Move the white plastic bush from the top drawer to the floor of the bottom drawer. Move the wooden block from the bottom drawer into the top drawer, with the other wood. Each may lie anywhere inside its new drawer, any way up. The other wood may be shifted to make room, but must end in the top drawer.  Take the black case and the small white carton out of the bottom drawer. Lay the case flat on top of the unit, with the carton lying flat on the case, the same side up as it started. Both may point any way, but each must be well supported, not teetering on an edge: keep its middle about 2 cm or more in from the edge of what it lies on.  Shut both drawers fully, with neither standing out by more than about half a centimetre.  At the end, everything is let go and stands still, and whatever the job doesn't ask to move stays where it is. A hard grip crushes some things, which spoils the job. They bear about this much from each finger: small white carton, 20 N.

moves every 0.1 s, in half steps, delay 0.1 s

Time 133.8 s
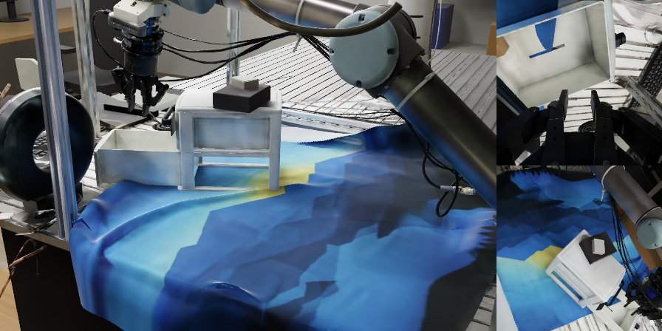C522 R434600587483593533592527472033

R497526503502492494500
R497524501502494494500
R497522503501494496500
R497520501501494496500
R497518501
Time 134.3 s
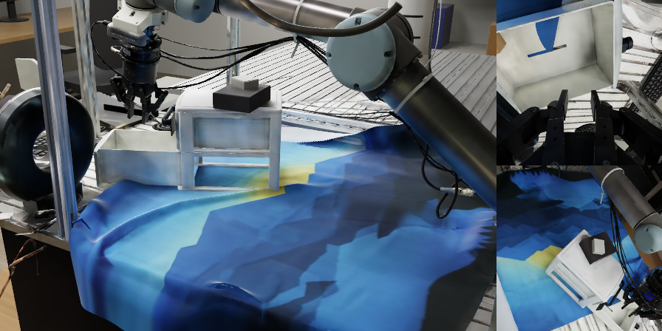C522 R433605587484593533594524477033

R499512504
R498514499501496498500
R500516500
R500514500501496496500
R500510500
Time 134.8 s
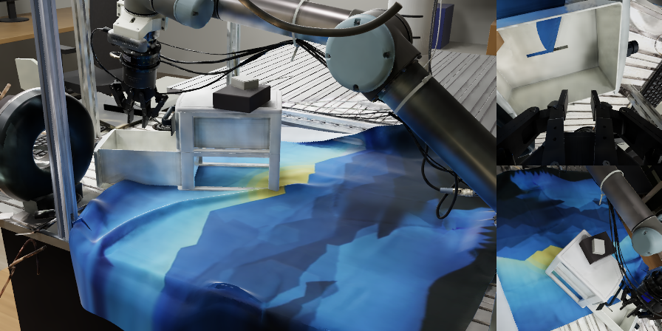C522 R433608587485593533595523480033

R497508501
R500512500501498498500
R499512502
R500510500501496498500
R498504499
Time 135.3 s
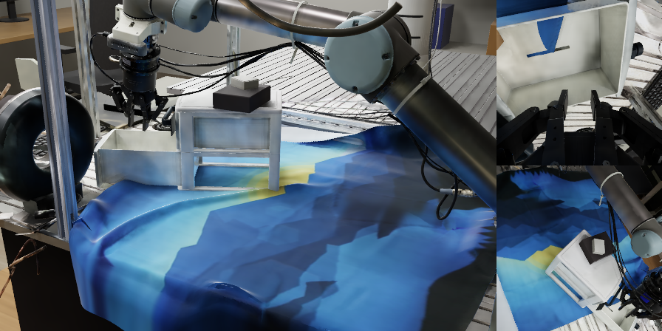C522 R433609588485593534596522481033

R498508499
R498506499501498498500
R500508500
R500510500
R500510500
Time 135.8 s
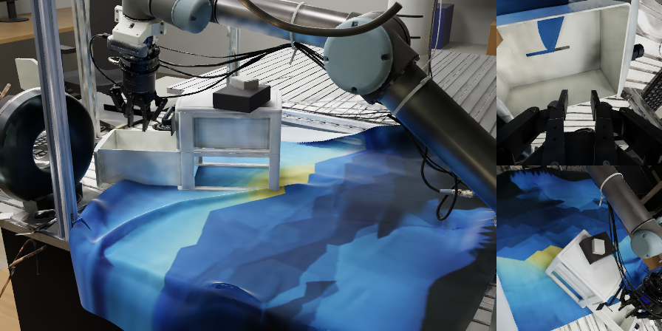C522 R433610588486593534596521483033

R497508501503498499500
R499510502
R500508500
hold
hold
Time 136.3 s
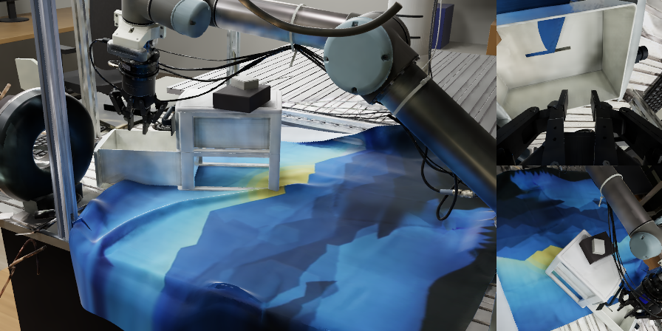C522 R433611588486593535597521484033

hold
R509500499
R520500499
R528498500
R527496502
R528498500
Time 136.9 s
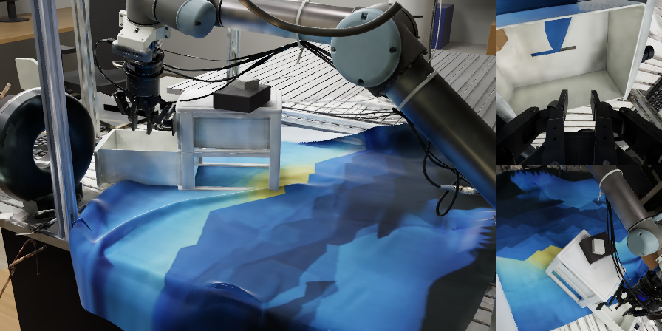C522 R436611588486593535596521484033

R530502501
R530502499
R530504501
R519502501
R510502502
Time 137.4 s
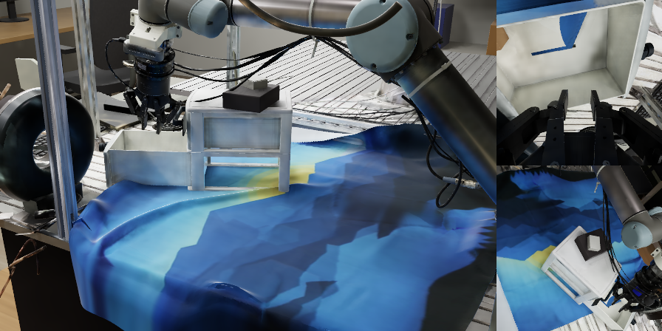C522 R442611587486593535596521484033

R504502501
R504504501
R504504501
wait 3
R483500504503494497500
R462498509508488495500
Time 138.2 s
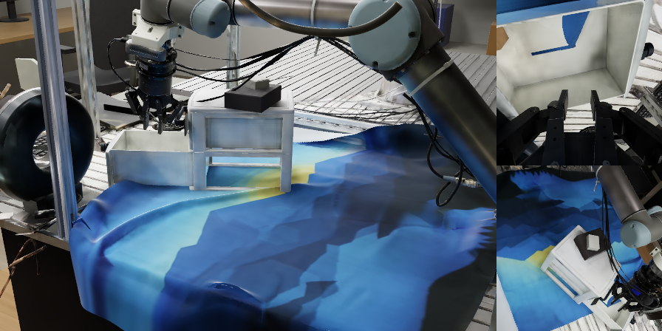C522 R442611587486593535597521485033

R431496512516480491500
R416496513519476490500
R414502512517478494500
R424510509513482499500
R447530503506490500500
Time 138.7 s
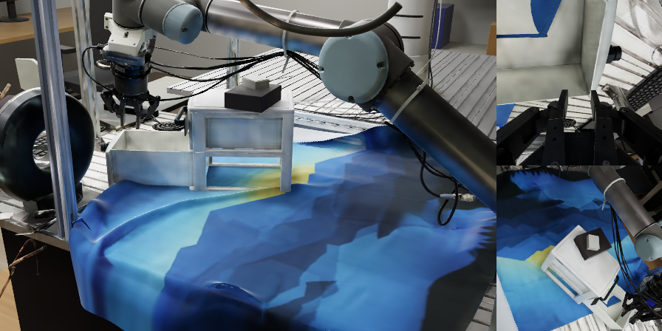C522 R425610591484588544599517503033

R463542501
R483554500
R489554500501502496500
R496536499
R496516499
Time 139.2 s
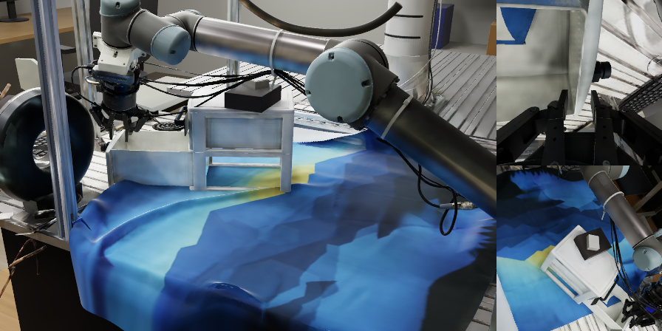C522 R420619591484588546599515504033

R499504497
hold
hold
hold
hold
hold
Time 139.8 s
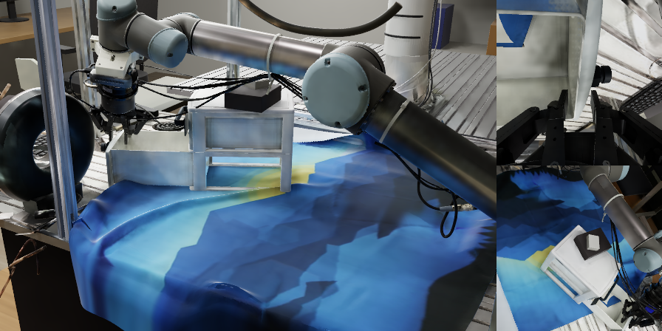C522 R420619591485588546599515504033

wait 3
R494500500499498502500
R487500501499498504500
R482500502500496506500
R483500504500498506500
R491498501
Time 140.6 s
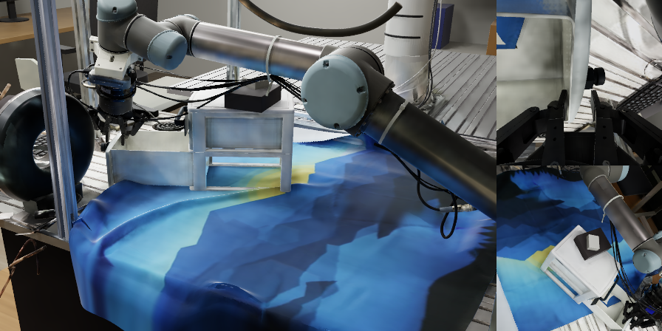C522 R417620591481587545598518506033

R495492502
hold
hold
R597498498499514474500
R693498494497528445500
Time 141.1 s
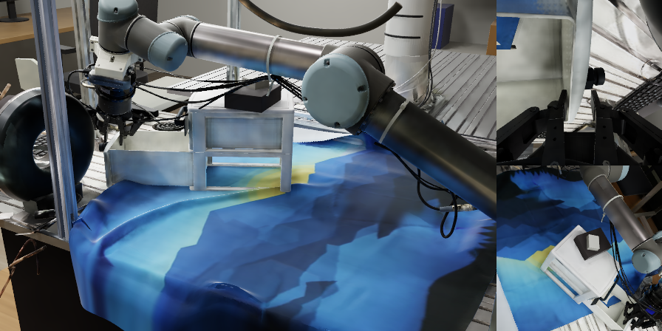C522 R420620590484588545599515504033

R667492495499524452500
R567492498501510481500
hold
hold
R499492502
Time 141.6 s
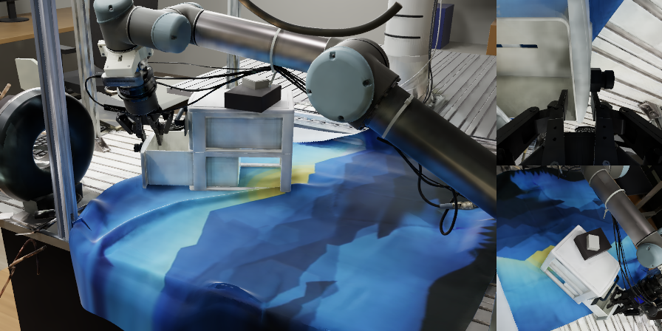C522 R441620590508589545600495493033

R500492500
R500494500
hold
hold
hold
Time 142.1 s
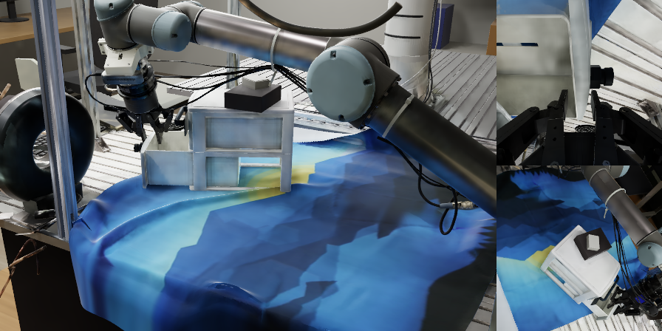C522 R441619590507589545600496494033

hold
R470502501499496508500
R441502503500490517500
R407504503501486526500
R396506503501484530500
R402500503500486528500
R420504502500488522500
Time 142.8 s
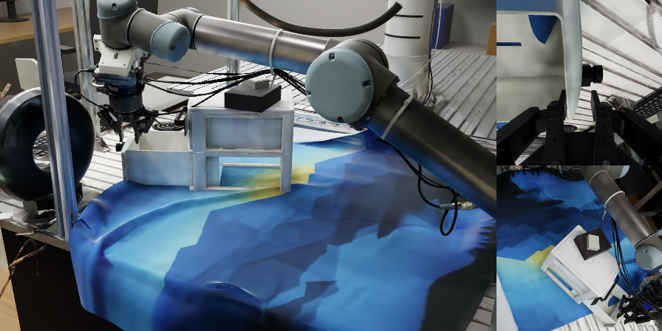C522 R422619590486588545599514504033

R458504503500494511500
R484506502
R500506500
hold
hold
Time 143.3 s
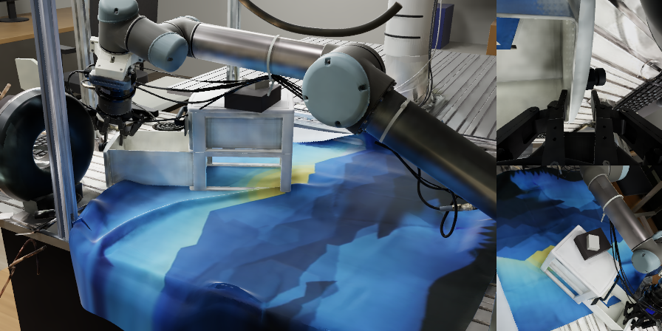C522 R416619591480587545598519506033

R502504501
R502504501
hold
hold
hold
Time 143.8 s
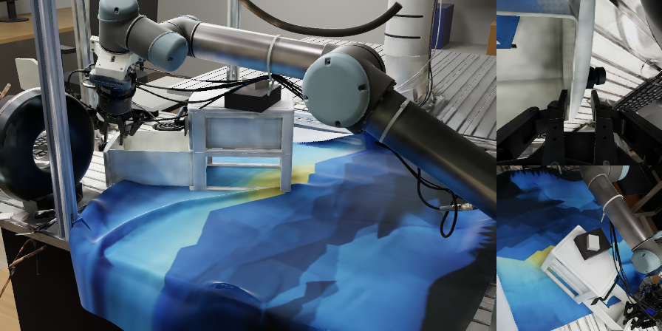C522 R417619591480587545598519506033

hold
R595500498499514474500
R693498494497528445500
R667494495499524452500
R568494496501510481500
R470498501501496509500
R441498499500492517500
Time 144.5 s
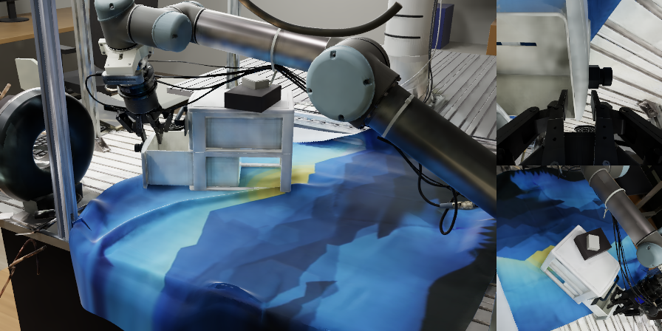C522 R438619590504589545600498495033

R405496502501486526500
R394504502501484530500
R402506503503486527500
R420506502500488522500
R457502501500494511500
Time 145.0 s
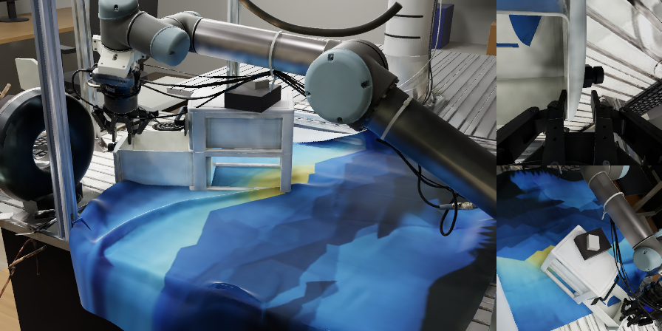C522 R419619591483587545598517505033

R481502499
hold
hold
hold
hold
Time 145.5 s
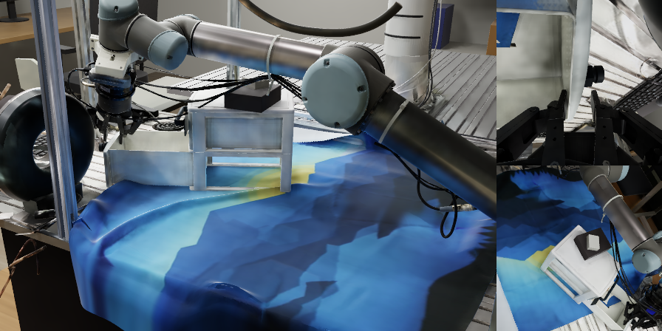C522 R417619591481587545598519506033

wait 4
R598502495499514474500
R694502490497528445500
R666494492498524454500
R565490497501510481500
R470498501501496509500
R442496501502492518500
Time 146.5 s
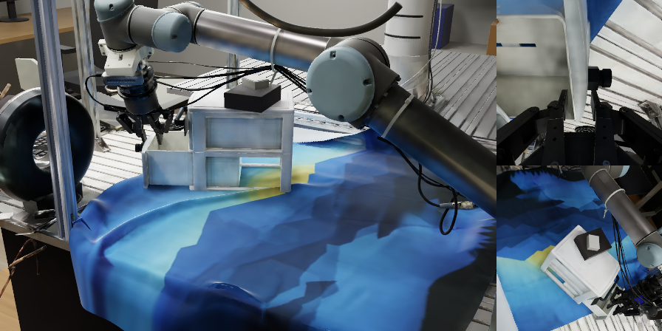C522 R438619590504589545600498495033

R406498500501486526500
R393502500501484530500
R399496502500484528500
R418500501500488523500
R457498501499494513500
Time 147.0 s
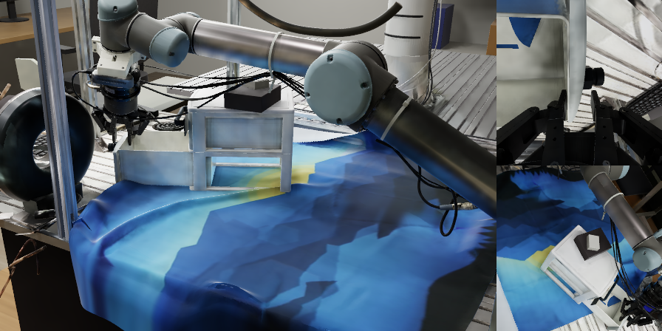C522 R418619591482587545598518505033

R483500500
hold
R500494500
R497492501
R497494501
R500494500
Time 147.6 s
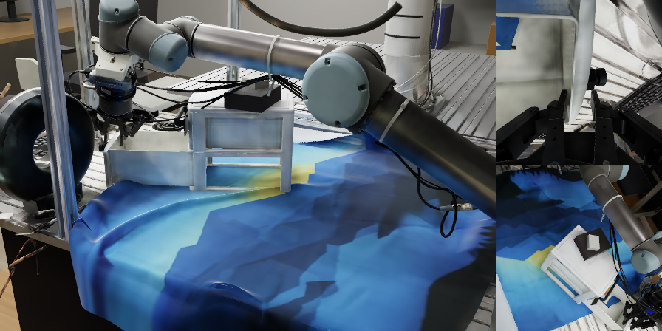C522 R417619591480587545598519506033

R503504499
hold
R497496501
hold
hold
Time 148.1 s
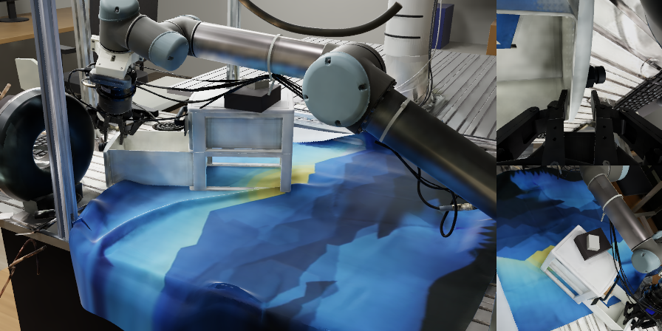C522 R417619591480587545598520506033

R500506500
R500504500
hold
hold
hold
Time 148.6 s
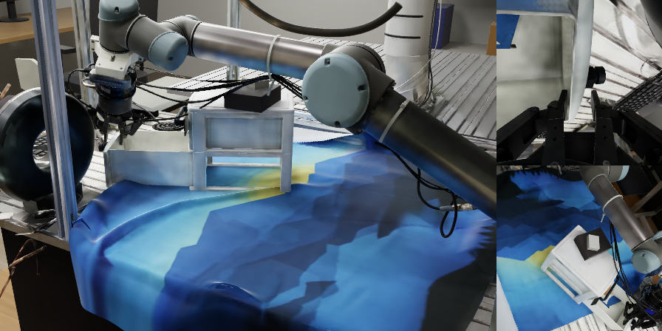C522 R417619591480587545598519506033

R598500497500514472500
R693500492500528444500
R666492492501524453500
R566490495501510481500
R468492499500496511500
R440496501500492517500
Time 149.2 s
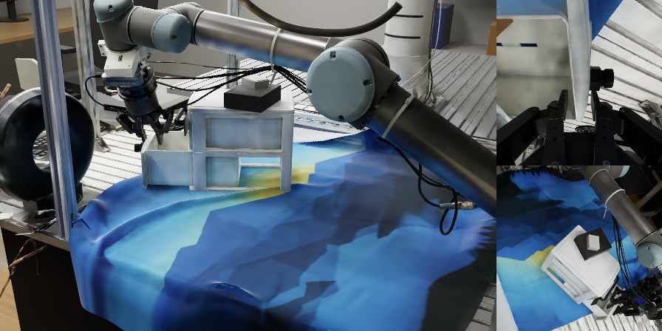C522 R440619590506589545600496494033

R408500501501486526500
R393496504501484530500
R402500503502484529500
R418500503500488523500
R459502501500494511500
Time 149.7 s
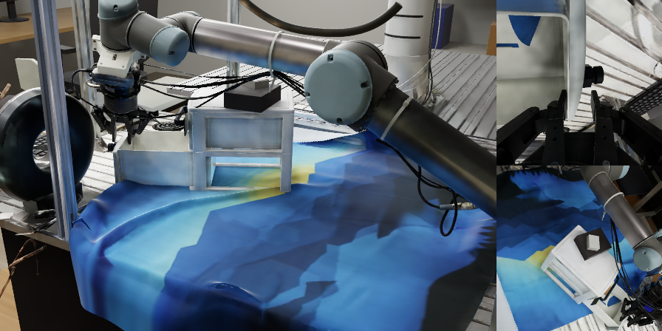C522 R419619591483587545598517505033

R483502500
hold
hold
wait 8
R506476500
R515452499501500503500
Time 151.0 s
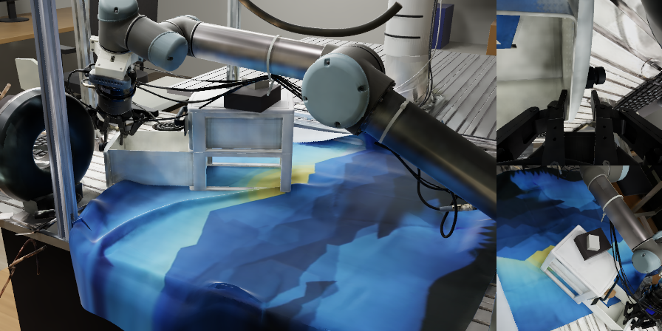C522 R417619591481587545598519506033

R524452498500500500500
R530468501499502497500
R530486501498502493500
R530484501498504495500
R530482501500504496500
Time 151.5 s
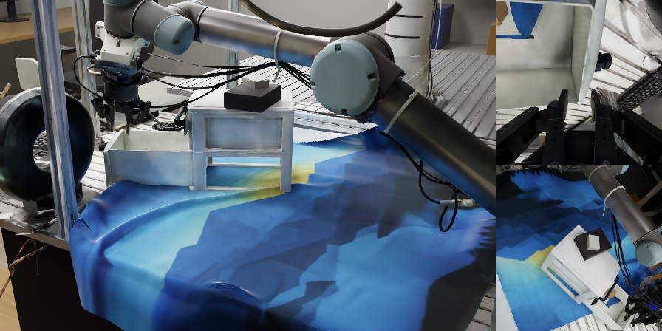C522 R423611590483588545599516505033

R530484501498504495500
R522490500
R520498497496502494500
R524508492491502495500
R530508488488504493500
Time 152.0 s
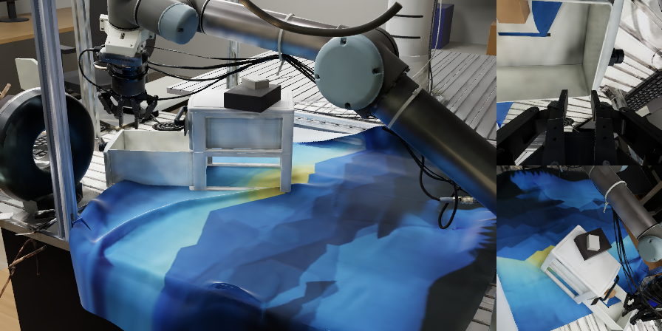C522 R428609589487589543599513502033

R532514489488504493500
R530508488488504493500
R527512491489502494500
R521514491491502495500
R516528491491502495500
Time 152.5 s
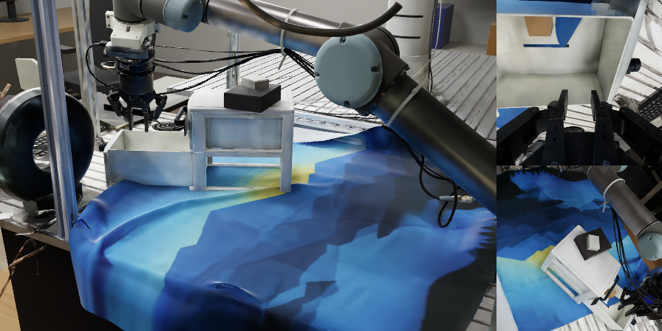C522 R435611586493593535600508499033

R512532492491502495500
R512536492491502495500
R512536492491502495500
R514536492491502495500
R511534494491502495500
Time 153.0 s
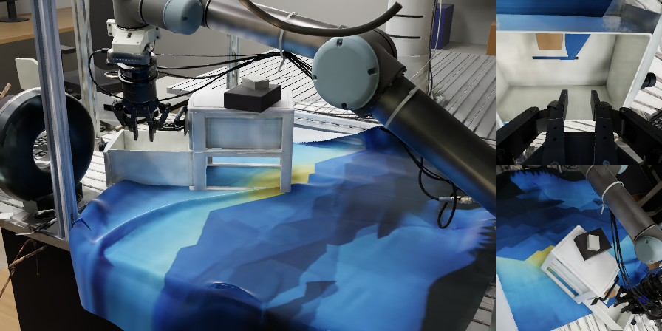C522 R438618584497596529600504497033

R510534495493502495540
R508536497493502495540
R508538497493502495540
R508538497493502495540
R508538497493502495530
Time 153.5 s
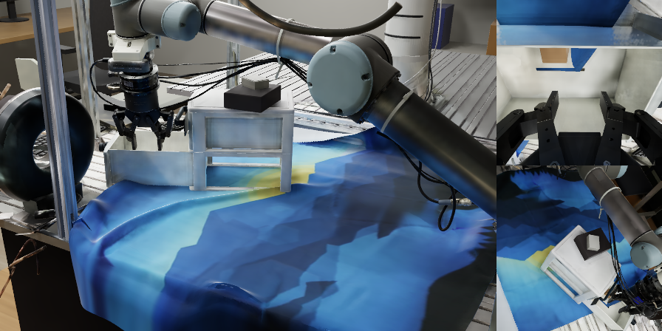C522 R439624583501597524600500496076

R510538497493502495518
R508534497493500495506
R512530496493500495500
R515530495493500495500
R517528494491502495500
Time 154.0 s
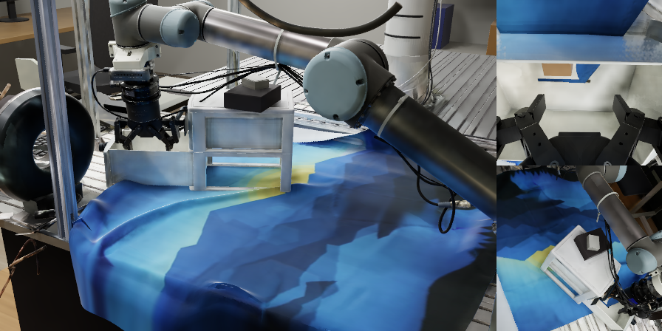C522 R441630582504598520600497496087

R517524494493502495500
R515512493493502495500
R518512492493502495500
R515502493493502495500
R515510493495500496500
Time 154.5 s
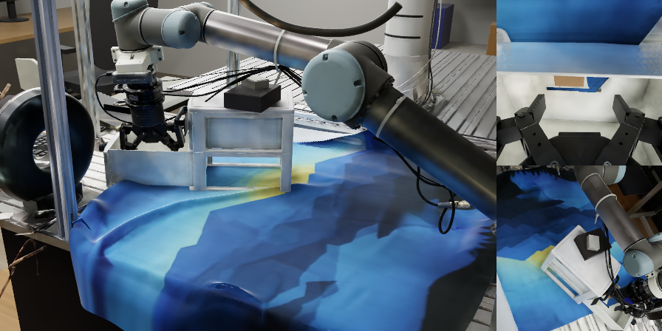C522 R445632580508599514600493495087

R513508494495500496500
R510506495
R506500496
R504506491496500500500
R502500490
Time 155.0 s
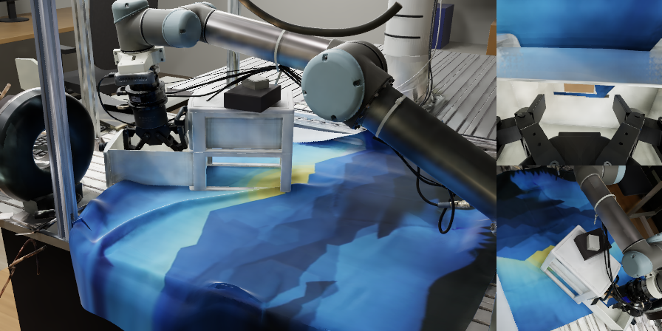C522 R447634578509599512600491495087

R499500491495500502500
R502500494
R500500494496500500500
R502500494
R500500494
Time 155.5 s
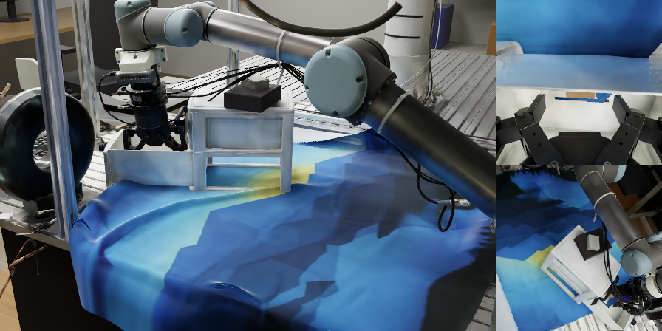C522 R447633577508599510600492495087

R502506494496500500500
R500500496
R502500494
R503500497
R501500496497500501500
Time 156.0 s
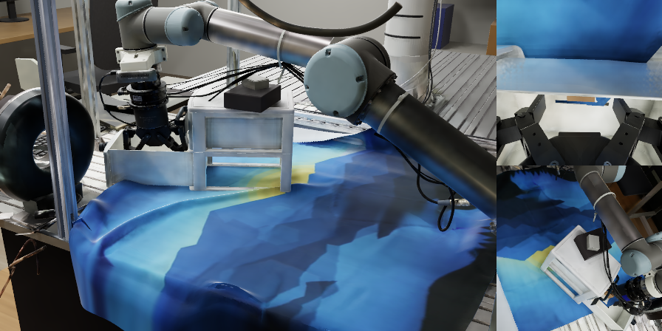C522 R447633575508599508600492496087

R500500496
R500500494
R500500496498502499500
R500500494496502500500
R498502493
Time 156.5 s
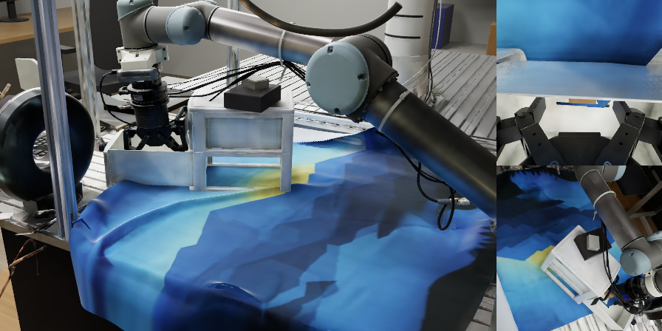C522 R447632574507600506600493495087

R501506496
hold
hold
hold
hold
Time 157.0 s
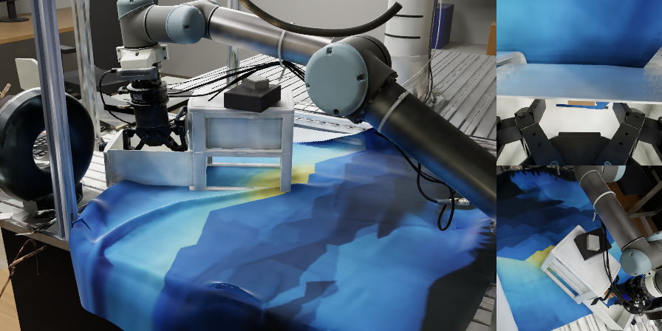C522 R447633574507600505600493495087

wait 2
R501502498
R500502494498500499500
R501502492
R499500491496500500500
R500500494
R498496493
R500500496
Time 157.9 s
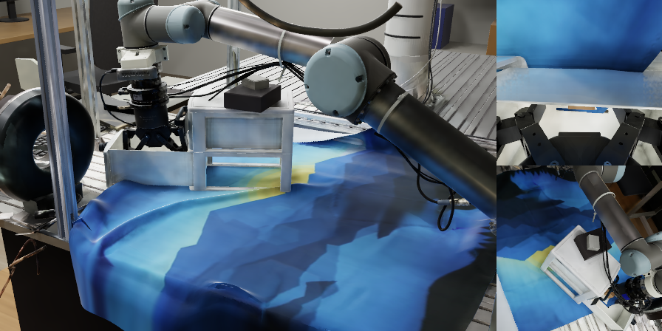C522 R447634572507600502600493495087

R500498496497498501500
R498494493
R498494493
R500494494498500499500
R500496494
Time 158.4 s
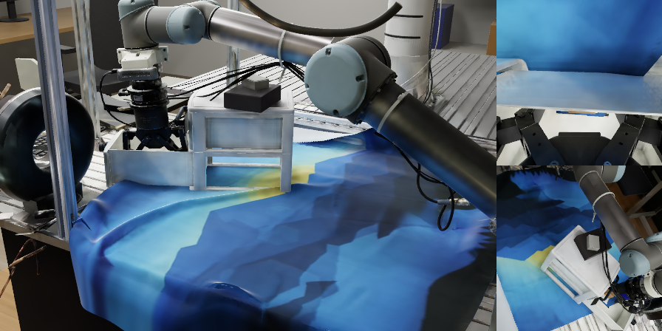C522 R447634571507600501600493496087

R498498493
R500500496498500499460
R499496497499500502460
R499498497499500502460
R500500500500500500460
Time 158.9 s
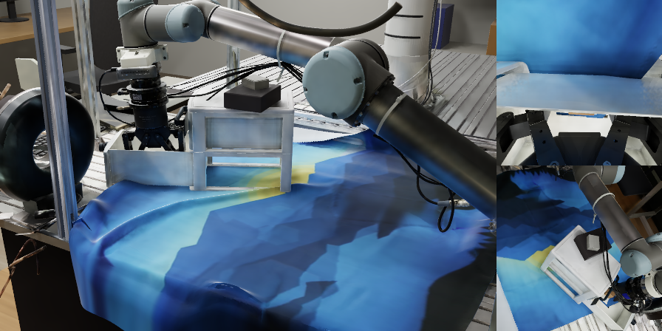C522 R447634570507600500600493496057

R497494501500500500460
R500500500500500500460
R503504499500500500463
R501500498500500500470
R501502498500500500470
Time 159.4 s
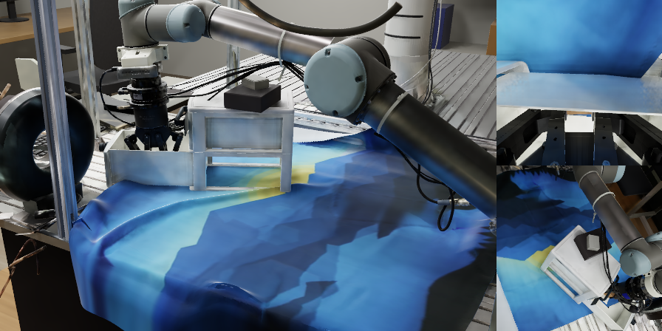C522 R447633570507600500600493496030

R501502498500500500470
R485488511502500505490
R471476525506500511490
R448450540509502523490
R439434543508504529490
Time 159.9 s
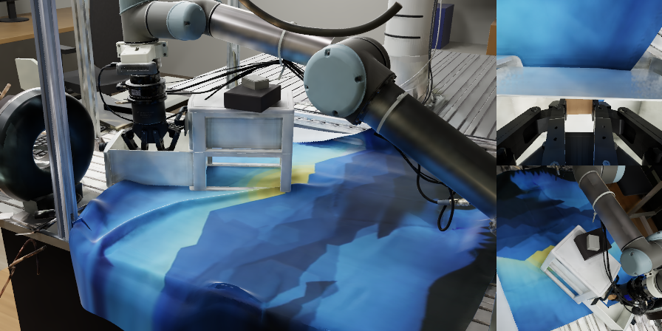C522 R442630574501600503600500496030

R455406528505516527490
R480396507498528523490
R501402492494538517490
R502418488492540514490
R508446479493542508490
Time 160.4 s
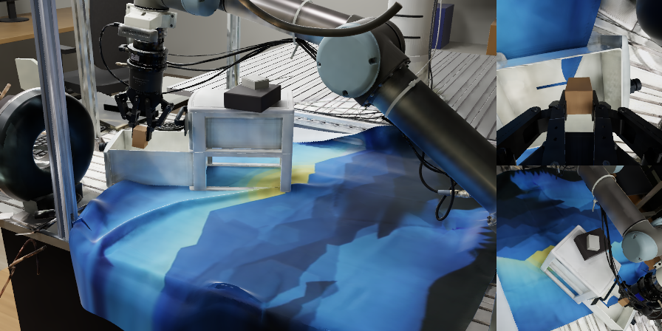C522 R437610576484599504595516475030

R510458474492544505490
R512476468493540502490
R508482467496536500490
R508490473496528499490
R508492473496528499490
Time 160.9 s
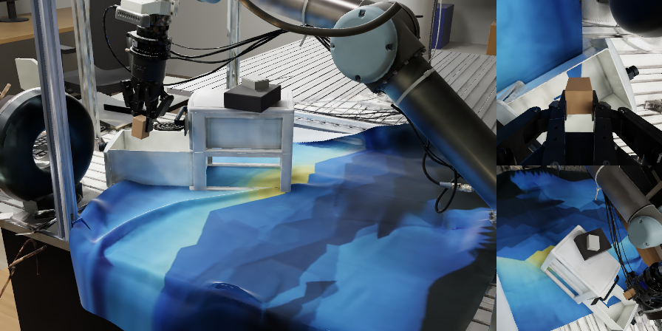C522 R439604570484599504582515444030

R509496471496528499490
R509496471496528499490
R509496471496528499490
R509496471496530499490
R509496471496528499490
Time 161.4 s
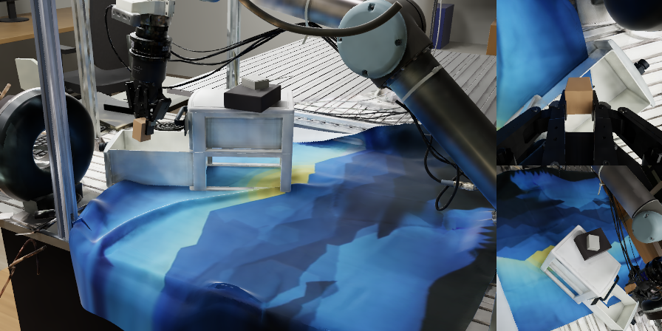C522 R442605563487599504567512427030

R508494473496528499490
R510496469494530498490
R509496471496528499490
R509496471496528499490
R509496471496528499490
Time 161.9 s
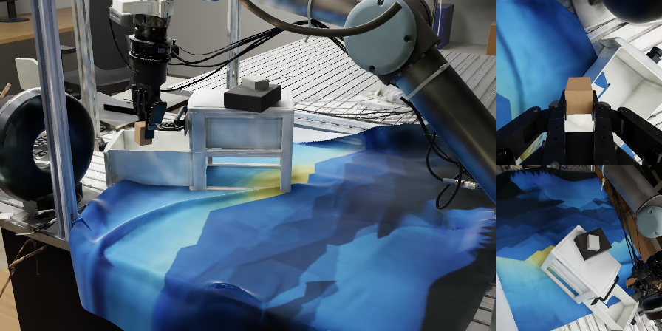C522 R444604557489599504549508413030

R509496471496528499490
R511498472496528499490
R511496472496530499490
R511496472494530500490
R511498472496526500490
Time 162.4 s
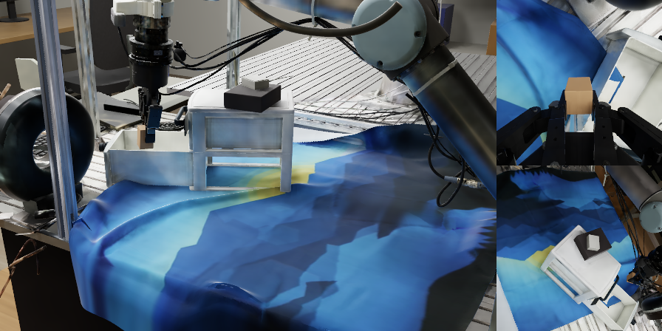C522 R446605551491600503529505405030

R512500468496524499490
R514500469496524499490
R511500476496520499490
R514502480497516501490
R515506478499512502490
